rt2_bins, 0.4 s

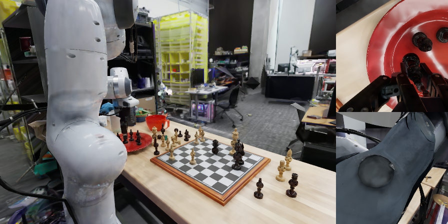R 310 403 73, 0 0 -100, 50 86 0, 21. Camera -100 -405 431, 64 73 -26, 75 -66 -3

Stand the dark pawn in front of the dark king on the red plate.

0 129 129 109 130 127 128 255
